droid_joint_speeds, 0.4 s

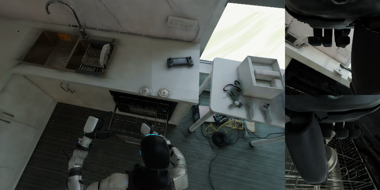R joints -58 -31 56 49 -98 2 -16, 354 -26 -242, 57 -15 -81, -23 -97 2, 65, tips -7 -68 199, -7 -153 208, 2 -81 117, 27 -85 123, 49 -87 125. L joints 1 67 15 6 -18 -44 2, 310 205 138, 37 -85 -37, -82 -11 -56, 105, tips -30 -38 209, -28 -161 211, -24 -74 121, -47 -80 116, -69 -87 113. Camera 65 21 996, 43 0 -90, -4 -100 -1

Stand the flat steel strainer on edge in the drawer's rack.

[-0.01, 0.01, 0.00, 0.02, 0.00, 0.00, 0.00, 0.60, 0.000, 0.000, 0.000, 0.000, 0.000, 0.000, 0.000, 0.000, 0.000, 0.000, 0.000, 0.000, 0.000, 0.000, 0.000, 0.00, 0.00, 0.00, 0.00, 0.00, 0.00, 0.00, 0.00, 0.000, 0.000, 0.000, 0.000, 0.000, 0.000, 0.000, 0.000, 0.000, 0.000, 0.000, 0.000, 0.000, 0.000, 0.000]
